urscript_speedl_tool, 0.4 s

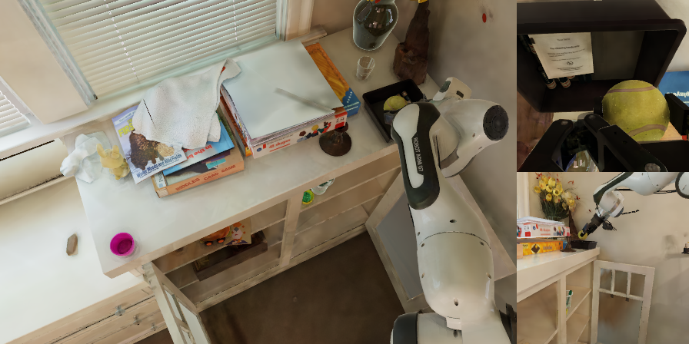R 379 885 637, -22 75 63, -94 1 -35, 62. Camera 979, 0 89 45, 100 1 0

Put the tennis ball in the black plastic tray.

speedl(in_tool([0.057, -0.016, 0.094, -0.02, -0.02, 0.02]), a=5)
rq_move(191)
